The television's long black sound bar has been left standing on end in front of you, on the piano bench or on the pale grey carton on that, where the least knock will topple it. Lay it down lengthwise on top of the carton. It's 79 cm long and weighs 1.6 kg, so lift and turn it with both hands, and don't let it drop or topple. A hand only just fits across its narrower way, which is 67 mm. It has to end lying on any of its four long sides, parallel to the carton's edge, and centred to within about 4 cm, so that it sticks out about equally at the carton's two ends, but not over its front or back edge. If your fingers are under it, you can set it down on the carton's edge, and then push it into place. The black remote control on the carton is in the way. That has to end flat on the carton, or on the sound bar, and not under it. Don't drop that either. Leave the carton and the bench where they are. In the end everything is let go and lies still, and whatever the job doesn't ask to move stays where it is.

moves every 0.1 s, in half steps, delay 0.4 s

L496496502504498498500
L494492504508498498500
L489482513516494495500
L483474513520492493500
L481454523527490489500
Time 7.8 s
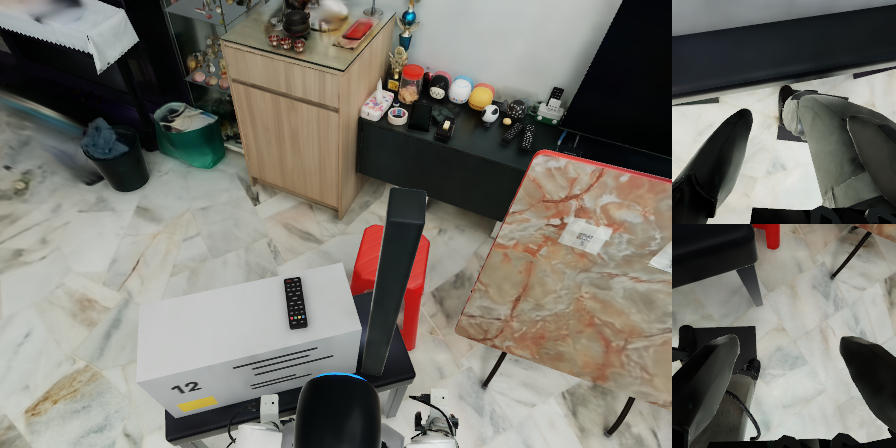C551 R572819332512588545599492489076e553735294 L461827331506590543599490507076e463741297

L482438531535490484500
L476404545547488482500
L471380556553484479500
L475356555553482475500
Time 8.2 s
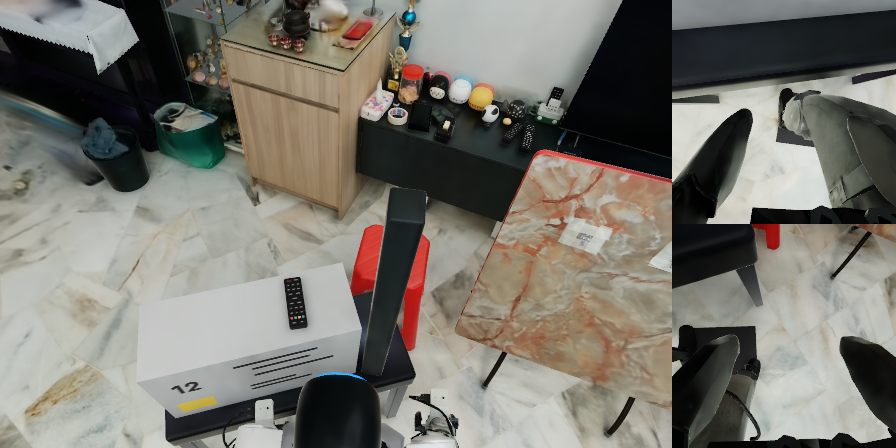C551 R572819332512588545599492489076e553735294 L458826328506588548599487510076e462742289

L481344553551482471500
L489334551547482470500
L494332546543484470500
L502330544537488470500
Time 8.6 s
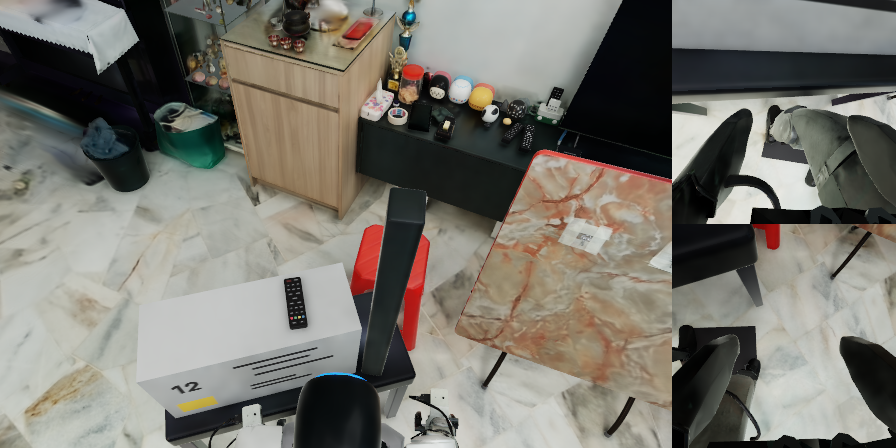C551 R572819332512588545599492489076e553735294 L455811329512574566595471515076e462740272

L508332540531490472500
L518334539525494477500
L526336537521498481500
L538342538519502489500
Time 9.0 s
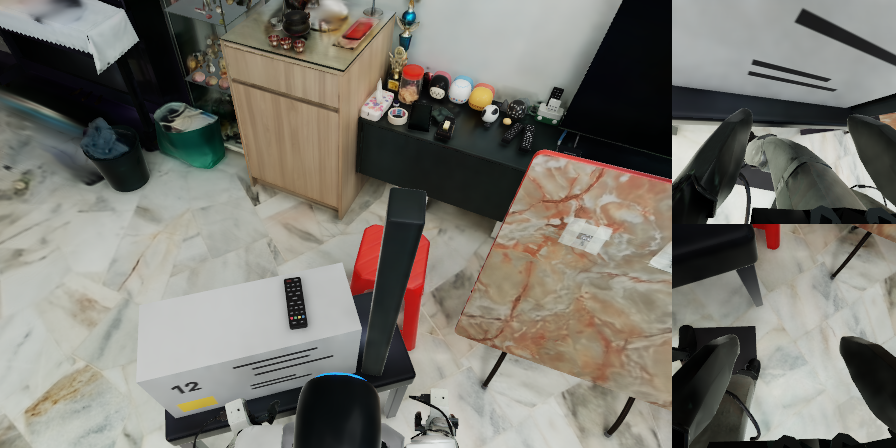C551 R572819332512588545599492489076e553735294 L454787333517557580585451517076e464736262

L548348538518506497500
L555362557516510509500
L558374571515512519500
L557404589508512532500
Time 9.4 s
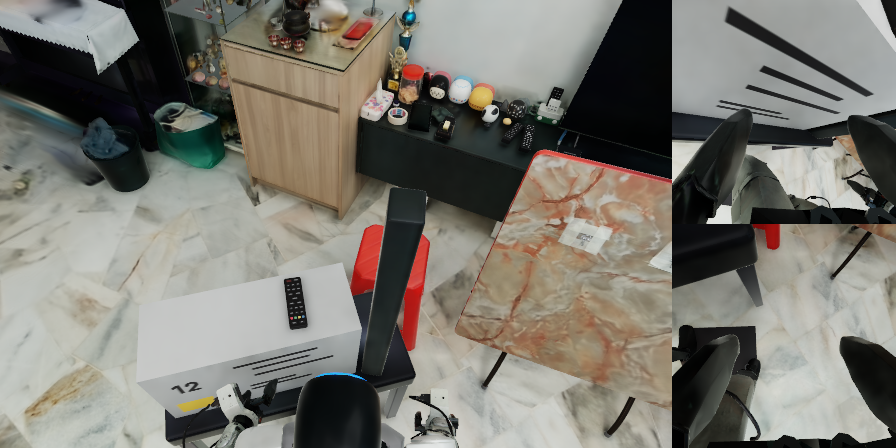C551 R572819332512588545599492489076e553735294 L457765337520549585578440516076e464735259

L553428597500510538500e462518664
L549454594492504542500e472494660
L546472584484500545500
L542486572482494543500
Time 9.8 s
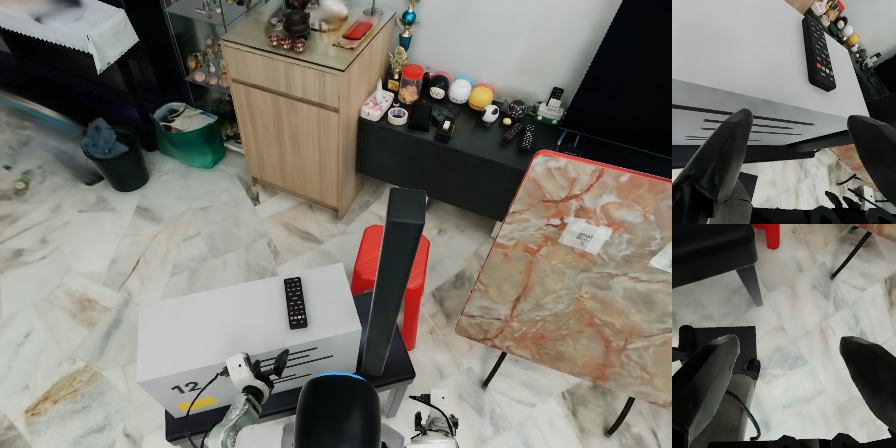C551 R572819332512588545599492489076e553735294 L465742351519544588584446509076e462740276

L535492562480494543500
L526506547480492537500
L518512537482490533500
L511516525487490523500e514482531
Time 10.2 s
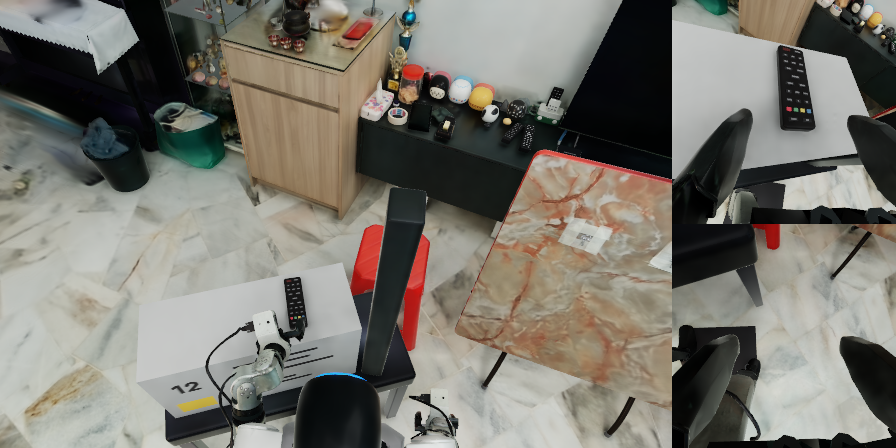C551 R572819332512588545599492489076e553735294 L473735367507554584596473510076e460739301

L507510522493490516500e509486522
L503498516500492508500
L503486514506496502500
L501478512508498498500
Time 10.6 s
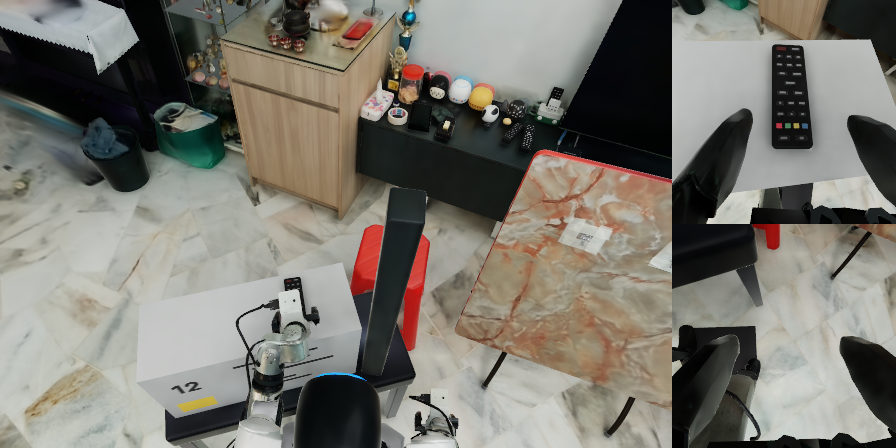C551 R572819332512588545599492489076e553735294 L478740373492565575599495515076e464735312

L503476512510498495500
L501476510508498498500
L501474510510498497500
L502478508508498498500
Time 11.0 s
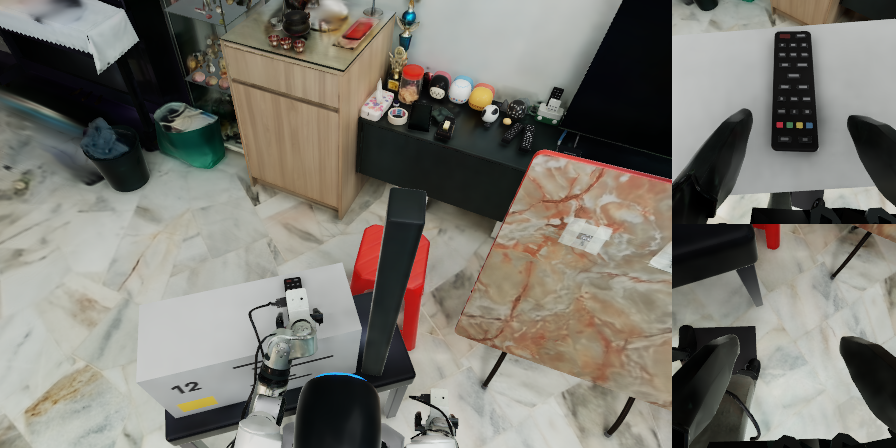C551 R572819332512588545599492489076e553735294 L478743374487567573599501517076e465734314

L500486504
L500492504
L500496502
hold
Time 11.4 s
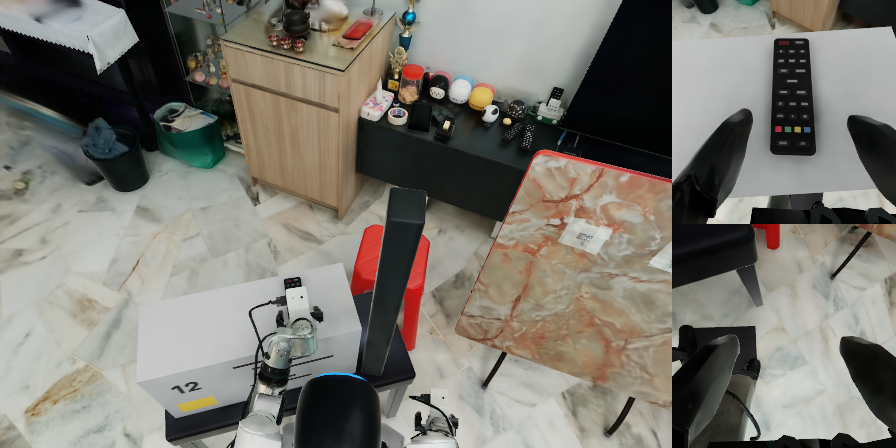C551 R572819332512588545599492489076e553735294 L478741375487566574598499518076e465734314

hold
hold
L494512508
L491526514500500498500
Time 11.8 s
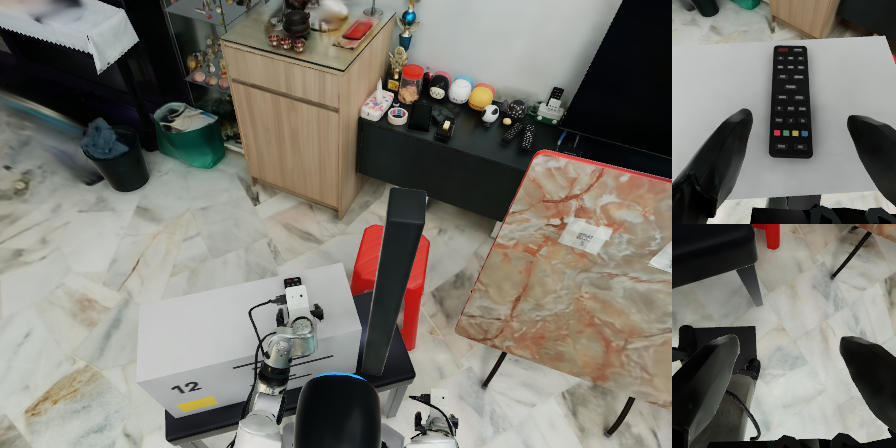C551 R572819332512588545599492489076e553735294 L478740375487565575598499518076e465734314

L489540519
L491550516
L493546512
L494542508
L498532504
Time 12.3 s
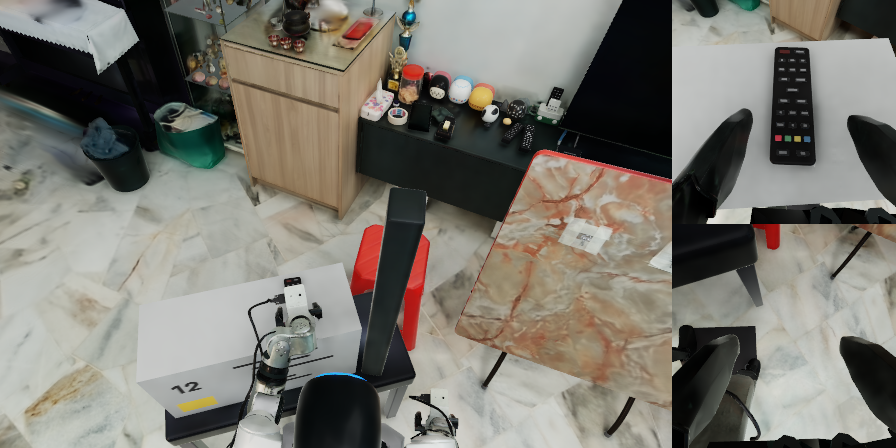C551 R572819332512588545599492489076e553735294 L477742377488564575598497518076e463734314

L498526502
L498516500
L496510498
L496508498500500500460
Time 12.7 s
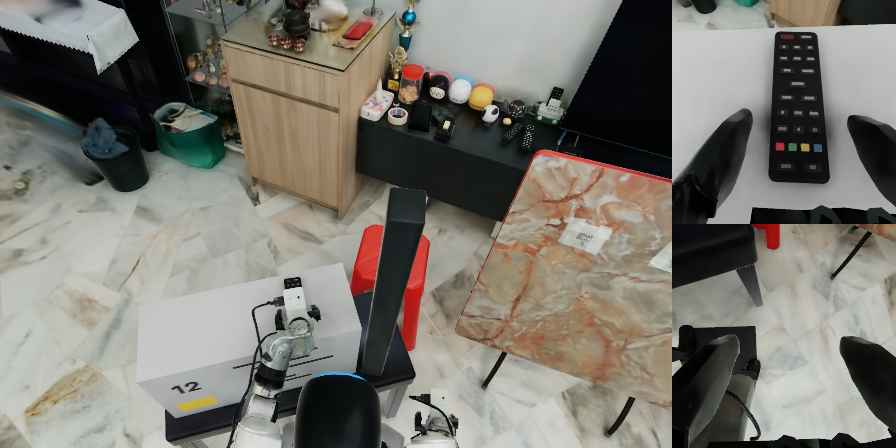C551 R572819332512588545599492489076e553735294 L476749379488565575598497518076e461735312

L496508496500500500460
L496506498500500500460
L500504498500500500460
L498502498500500500460
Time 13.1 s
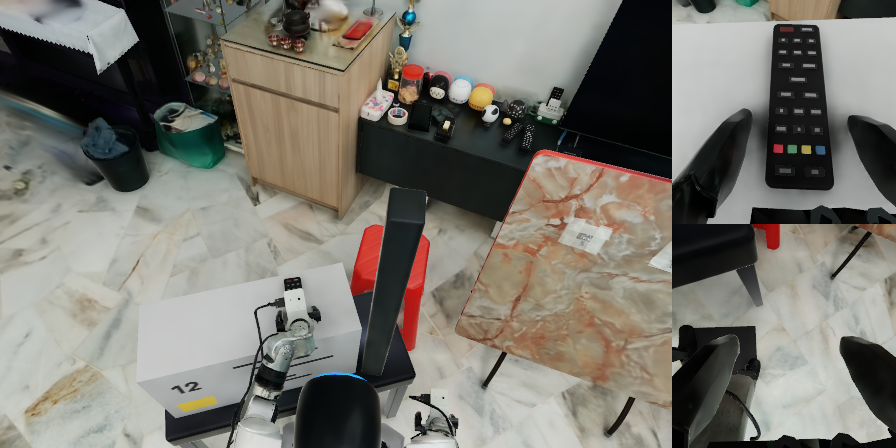C551 R572819332512588545599492489076e553735294 L477751380488564575598497518063e461735311

L498502498500500500460
hold
hold
hold
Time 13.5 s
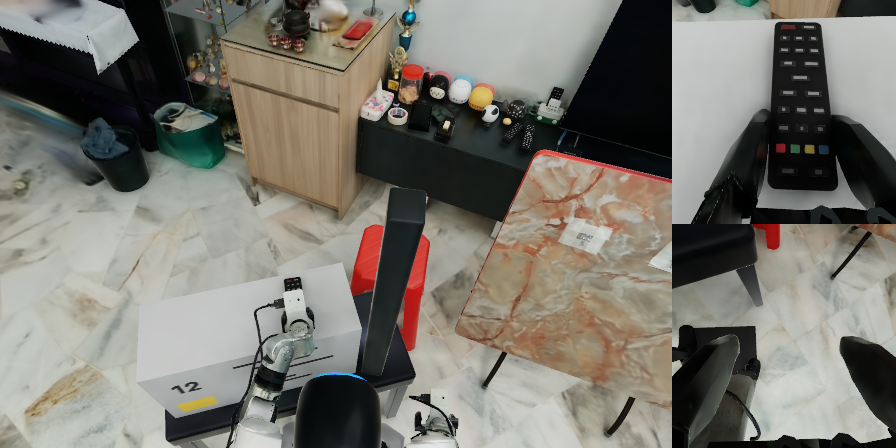C551 R572819332512588545599492489076e553735294 L476751380488564576598497518046e460735311

hold
L500488498
L500472500
L500462506500514502490
L509456518502530500490
L509466524502542502490
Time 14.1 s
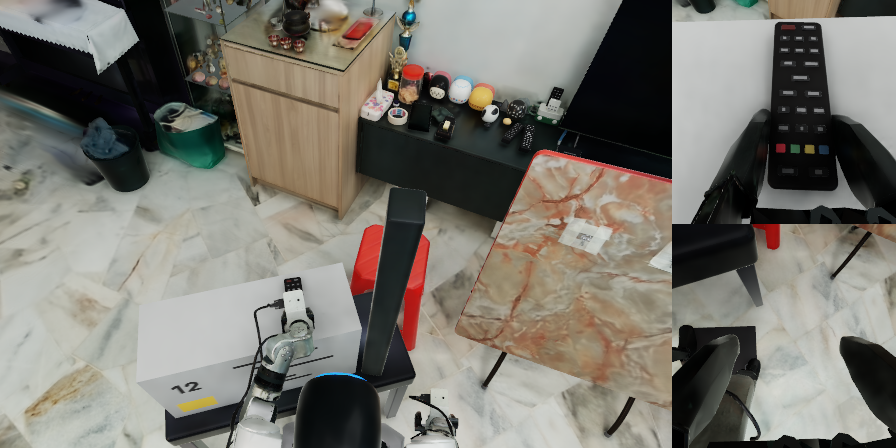C551 R572819332512588545599492489076e553735294 L476751379488564576598497518046e460735311

L511476525502548502490
L509486526502550504490
L511488525502552504490
L509488528502550504490
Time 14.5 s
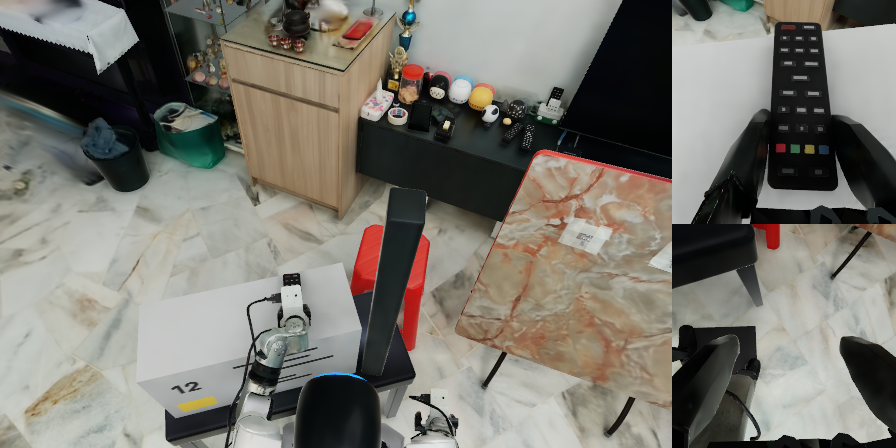C551 R572819332512588545599492489076e553735294 L475745381495564577600500506046e456732314

L508488530504548502490
L508488532504548502490
L506486534506548502490
L504486534506548504490
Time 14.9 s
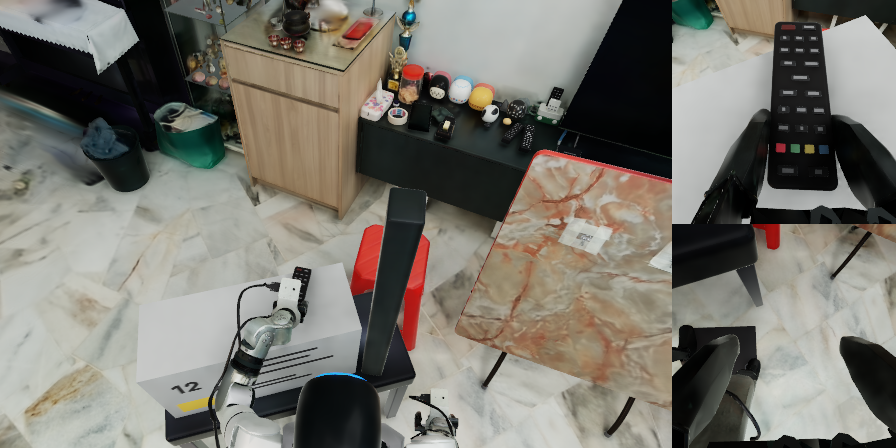C551 R572819332512588545599492489076e553735294 L476745385517565574597503475046e447724317

L500486534506548504490
L498486532508544504490
L496486532508542504490
L495488528508536504490
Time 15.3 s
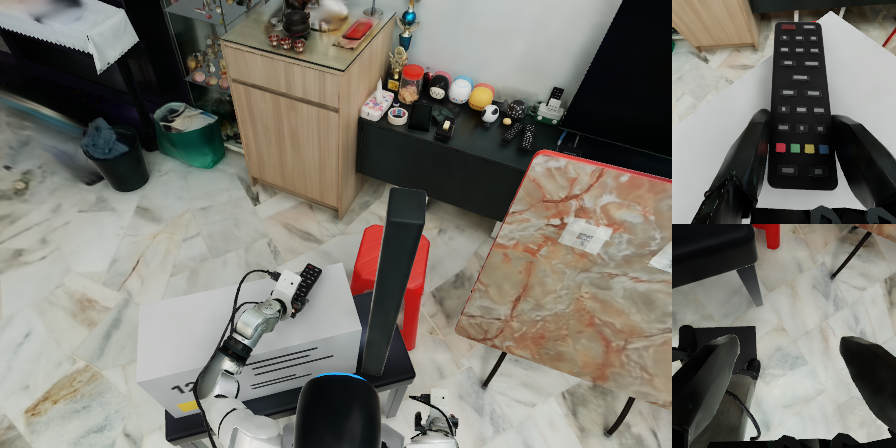C551 R572819332512588545599492489076e553735294 L477745388537565566585505447046e441716320

L493488528508534504490
L497494524506528502490
L497498524506524502490
L495508518506514500490
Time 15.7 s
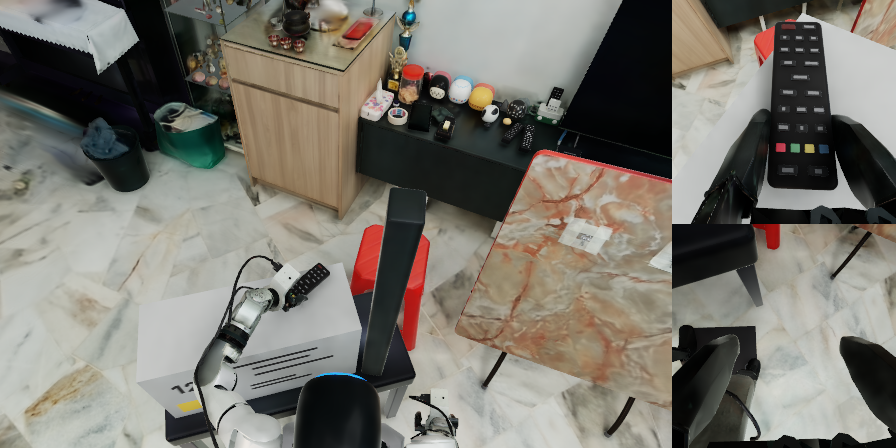C551 R572819332512588545599492489076e553735294 L477745392551566556570507429046e442711323

L495512514506506500490
L497506512506500498490
L499504510506498498490
L498498508
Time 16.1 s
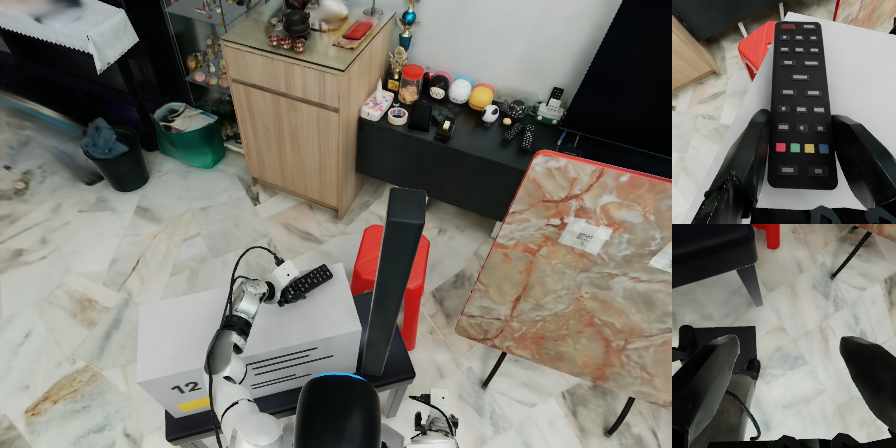C551 R572819332512588545599492489076e553735294 L477748394559566546555508417046e447709327

L498496506
L498496506
L498496506
L496496506
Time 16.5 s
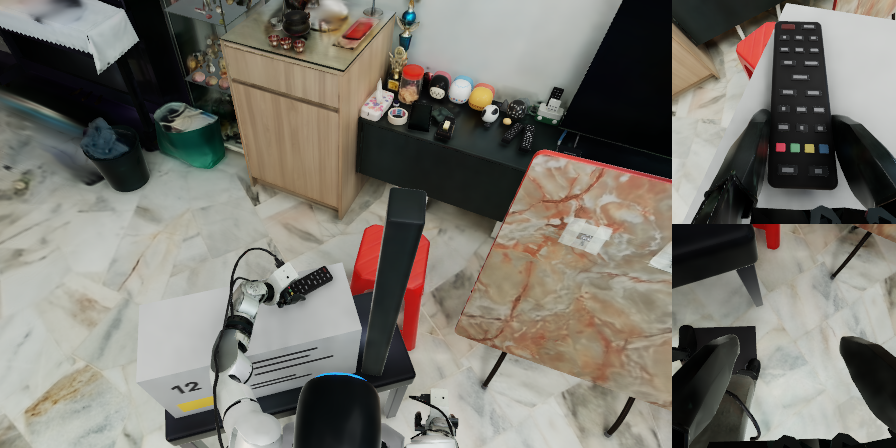C551 R572819332512588545599492489076e553735294 L477750395560565547554510417046e449710328

L498496506
L498496506
L498496504
L498496504
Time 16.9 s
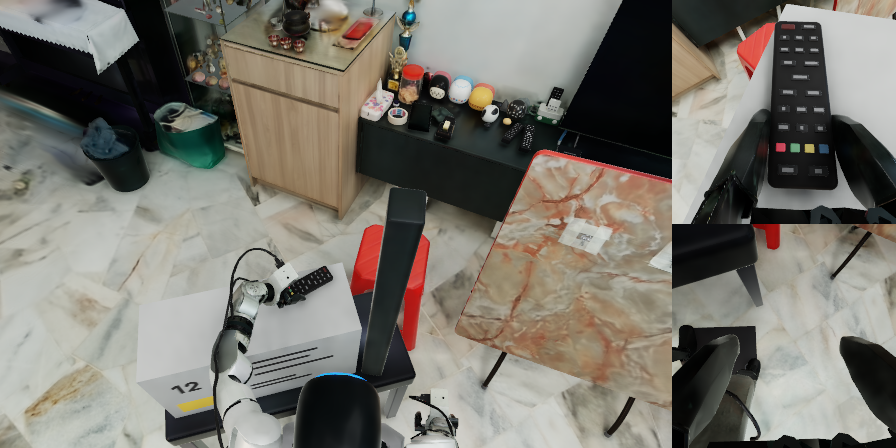C551 R572819332512588545599492489076e553735294 L477750395560565547554510417046e449710328

L498496504
L498496502
hold
hold
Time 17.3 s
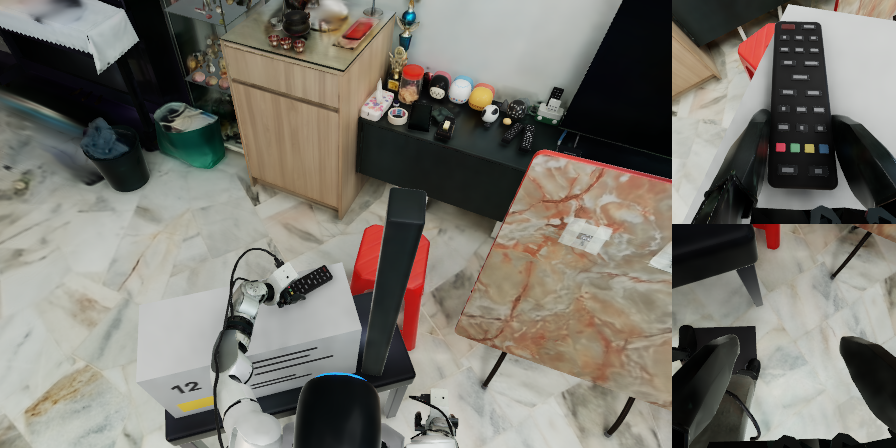C551 R572819332512588545599492489076e553735294 L477750396560565548555510417046e449710328

hold
L500498500500502500530
L500498500500502500530
L500498500500502498525
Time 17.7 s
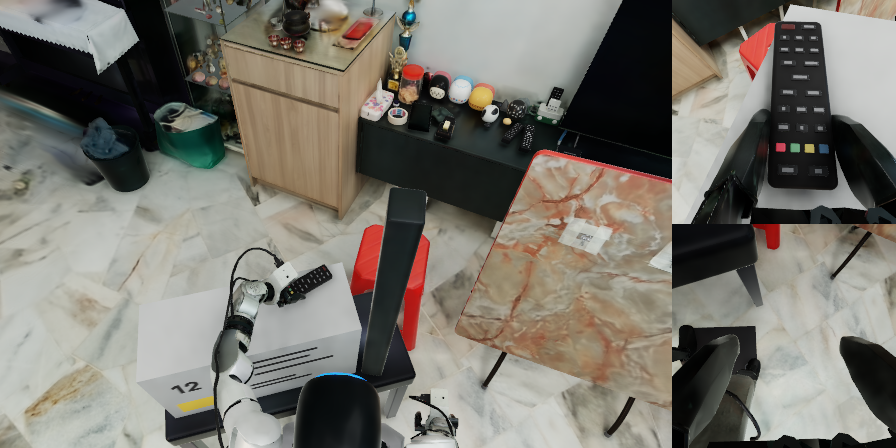C551 R572819332512588545599492489076e553735294 L477750396559565548556510418046e449710328

L506496500502502498507
L504496502
L506496502
hold
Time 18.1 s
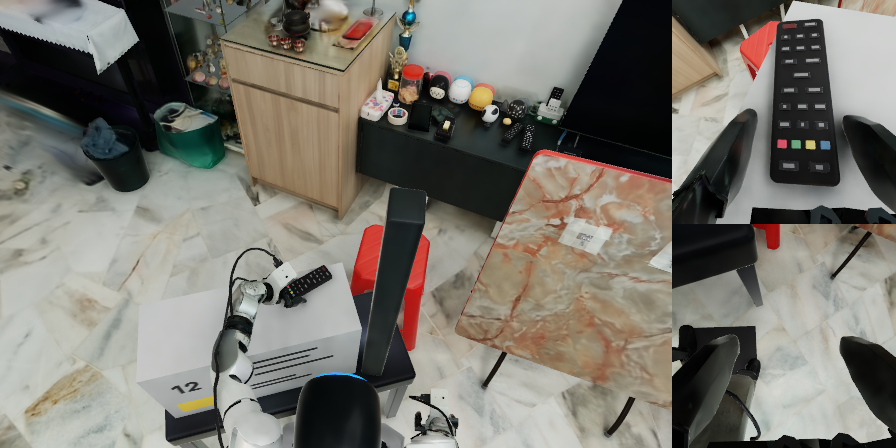C551 R572819332512588545599492489076e553735294 L476750396559565548556510418071e449710328

hold
hold
hold
hold
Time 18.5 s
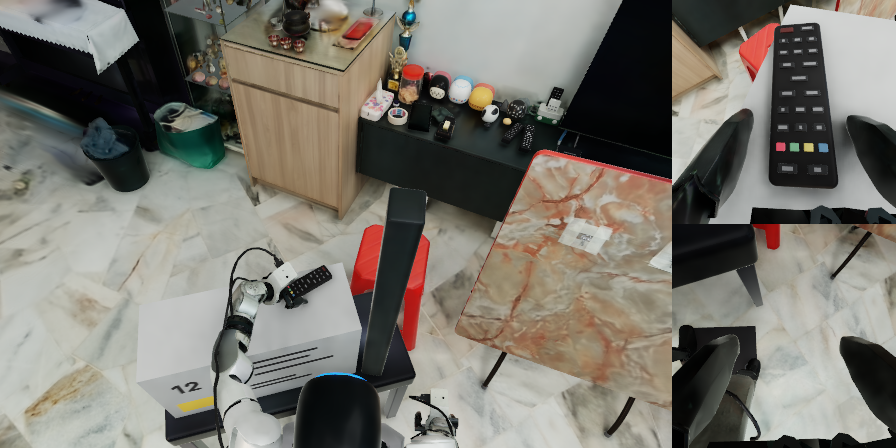C551 R572819332512588545599492489076e553735294 L476750396559565548555511417075e448710328

R500498502502498496500 L496484498
R500498504504496494500 L492468496498498498500
R498494508509492488500 L495446488500504504500
R497492510511490483500 L503430482503510510500
R495486512517486477500 L515430473507520524500
R495480518521484473500 L524440467510526532500
R493474520523482471500 L526456465512528537500
R491470518523480471500 L522464467514528539500
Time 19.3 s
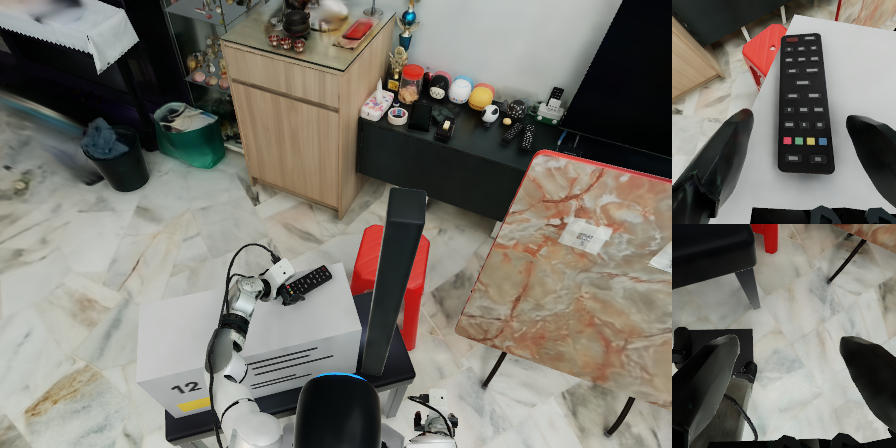C551 R572819332515587548599488491076e552736293 L475744395558565549555513417075e446708327

R489468515523480471500 L522470467514528539500
R487462519527480471500 L520472469516528539500
R483460515527480473500 L518474467516526539500
R483458511527482475500 L518474469518526539500
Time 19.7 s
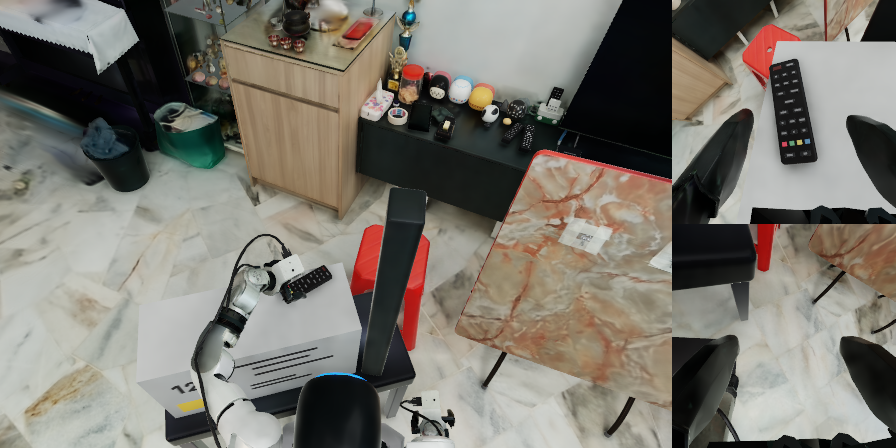C551 R571815334524577559596472498076e550737288 L479731390552573545536529411075e442700326

R480456507527482477500 L518476467520526539500
R480452509529480479500 L518478469520526539500
R478448505531480480500 L518478469522526539500
R480446501531480480500 L518478469522524537500
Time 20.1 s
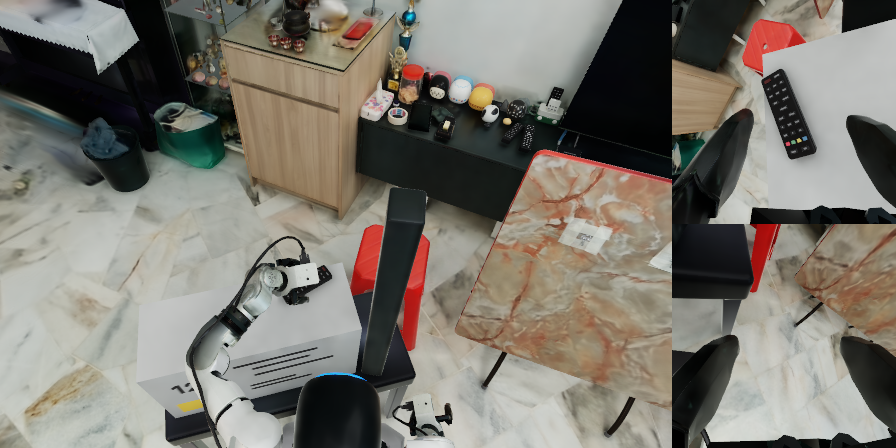C551 R570810336528565570590457503076e549738284 L483726385544578544514542411075e441695326

R480442497533480482500 L516478467524524537500
R480440495533480486500 L516478467524524537500
R478438491534480490500 L516478467524524537500
R475436487534480492500 L516478467526524535500
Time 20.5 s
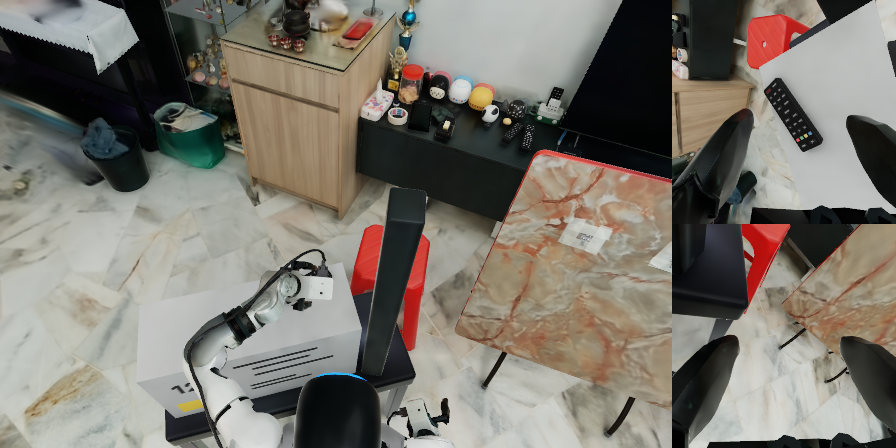C551 R567801337527546584583444504076e550738279 L489720379533581548485555418075e441689326

R473434487536480496500 L516480467526524535500e510484503
R473432485536482500500 L518480467528524533500e512484505
R473434479534482508500 L520476469530524531500
R475432479533482510500 L520476467530524531500
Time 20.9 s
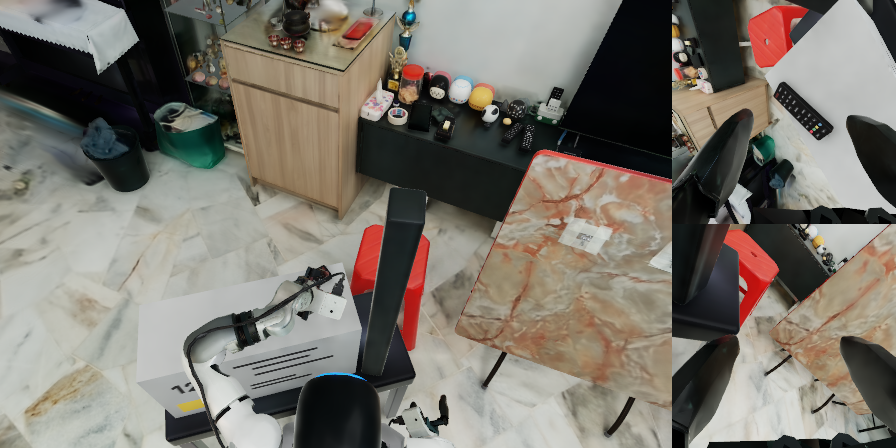C551 R564792336521529593578437502076e551738276 L492716373525580554462560430075e442685326

R477432479531482516500 L520480467530524531500
R479430481531482518500 L520482467529524529500
R481434483529482523500 L522480469531526526500
R483436483527482525500 L522480469531526526500
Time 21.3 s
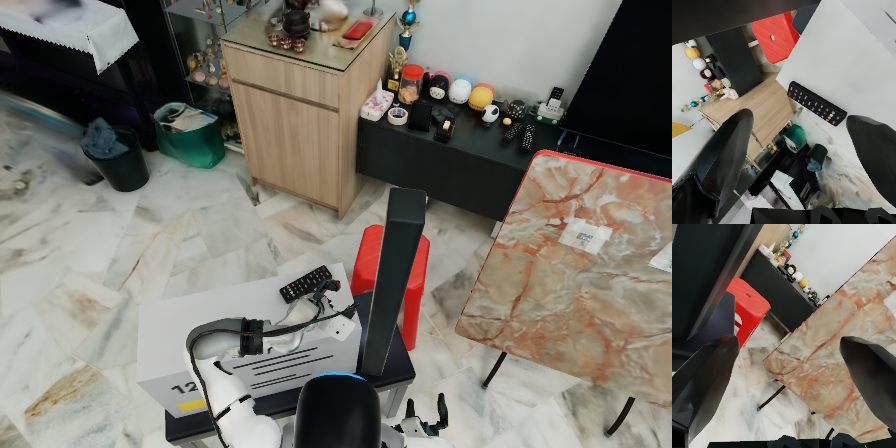C551 R560780334511509599578438497076e554737273 L496712366520575564439560448075e444681326

R485440485523482527500 L527480473533526524500
R487440487520482529500 L529482477535524522500
R490444491518484531500 L533482484535524518500
R494444492518484533500 L538480490537524516500
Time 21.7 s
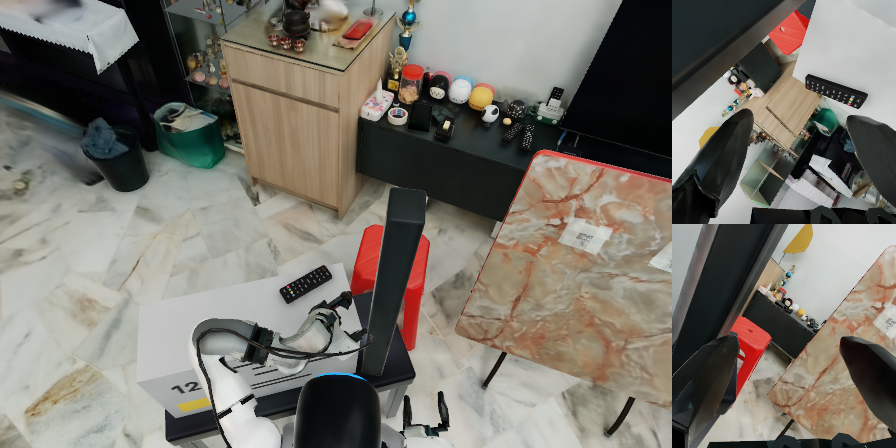C551 R556767332498488599586449495076e557735271 L501707359520564575420554475075e449674326

R492446496516484533500 L540480498539522514500
R490446501514484533500 L542478502541522514500
R487448515512486535500 L540478506541520512500
R481452525510484536500e525490523 L541476510543520510500
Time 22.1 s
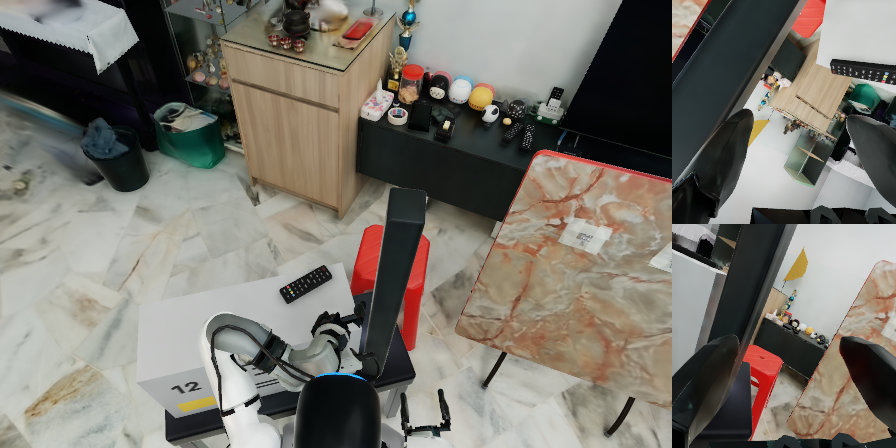C551 R553758331491476597593465500076e559734270 L508703355526549583411546501075e456669326

R466464548504490532500e524492535 L539476510543518510500e556480491
R453476562495494528500 L536474508545518510500e558482489
R446494573487506519500 L534474504545516510500
R444502577483512511500 L532476504543514510500
